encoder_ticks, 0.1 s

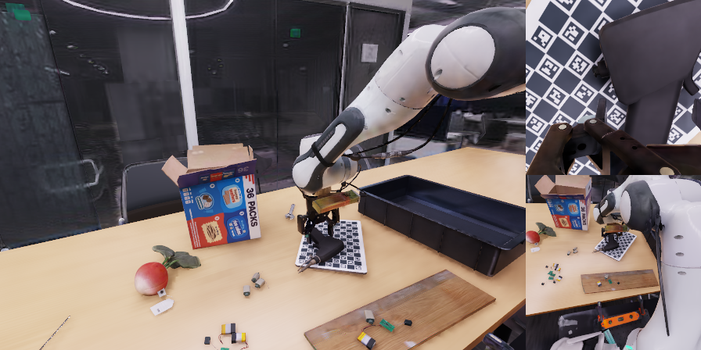R joints 2 44 -5 -95 -1 136 6, 657 -37 26, -9 -7 -99, 13 99 -8, 81. Camera 106 480 506, 83 -46 -32, -49 -87 -2
2073,2548,1993,962,2034,3591,2121,81

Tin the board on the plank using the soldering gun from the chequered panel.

2073,2553,1993,963,2036,3607,2126,81
